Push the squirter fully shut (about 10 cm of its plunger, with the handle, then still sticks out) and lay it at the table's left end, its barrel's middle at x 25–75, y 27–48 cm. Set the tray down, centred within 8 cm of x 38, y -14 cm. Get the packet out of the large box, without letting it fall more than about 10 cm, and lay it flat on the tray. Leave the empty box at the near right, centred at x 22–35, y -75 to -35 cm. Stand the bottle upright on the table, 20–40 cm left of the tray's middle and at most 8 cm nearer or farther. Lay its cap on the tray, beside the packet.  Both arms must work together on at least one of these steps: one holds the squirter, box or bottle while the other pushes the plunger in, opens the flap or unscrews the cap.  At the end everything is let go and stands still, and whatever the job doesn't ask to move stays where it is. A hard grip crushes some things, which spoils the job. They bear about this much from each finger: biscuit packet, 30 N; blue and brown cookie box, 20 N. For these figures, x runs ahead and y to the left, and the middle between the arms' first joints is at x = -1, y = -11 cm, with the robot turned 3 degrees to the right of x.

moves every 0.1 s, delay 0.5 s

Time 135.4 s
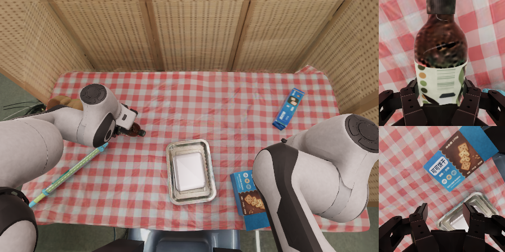C569 R560660281489599503442496419055e541553171 L429704330502600509466509406061e423567238

R445494504499505498500 L510476478499497481490
R456494503500505498500 L509478483500498485490
R457493504500505498500 L510478484500498485490
R457492504500506498500 L511478484501497484490
R452492505500506498500 L512478483501497482490
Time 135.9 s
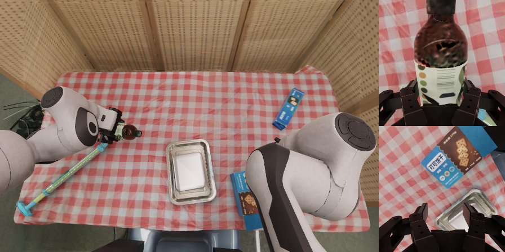C569 R551660281489599502442496419055e540553171 L431700320529595506479512403061e418562231

R458492505500505499500 L510479486501498485490
R456491506500505499500 L509480486501498485490
R455492506499505499500 L511480486502497484490
R450492507499506499500 L513480485502496482490
R456494507499505499500 L511480487502497484490
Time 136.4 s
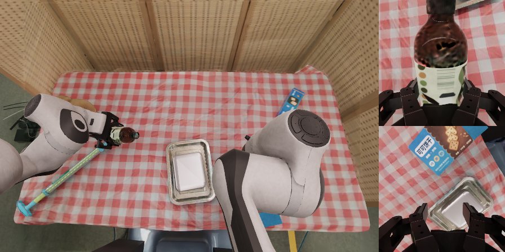C569 R537660282492600502440497420055e538553170 L432698316543590506487513402061e416561228

R454495507498505499500 L511481487503497484490
R452495508498505499500 L511480488503496483490
R448495508498506499500 L513481487503496481490
R455496507498505499500 L511481489503497484490
R454496507498505499500 L511483490503496483490
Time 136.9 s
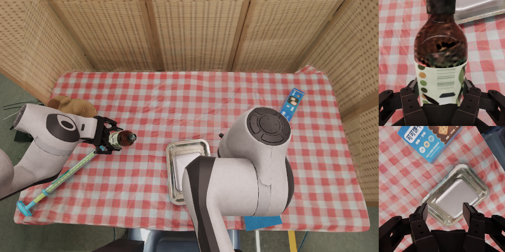C569 R522658283494600504438499422055e537553170 L434697311556582506494511401061e414561227

R454496508497505499500 L511484491503495482490
R450495509497505498500 L512485490504495480490
R457496508497504498500 L509486493504496483490
R455496507497504498500 L509488493504495483490
R454496506497505497500 L509488494504494482490
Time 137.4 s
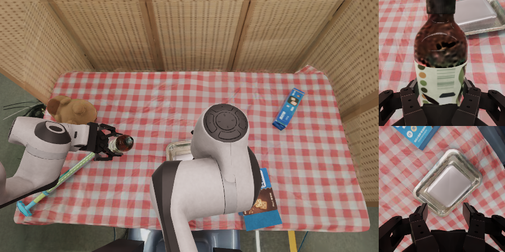C569 R507657284495600504435499424055e536553173 L436697306568573508501509400061e411561226

R449495506497505497500 L510489493504494480490
R456496505497505498500 L509488495504495482490
R455496505496505498500 L508489496505494482490
R455496505496505498500 L508489496505493481490
R450496506496505497500 L509489495505493480490
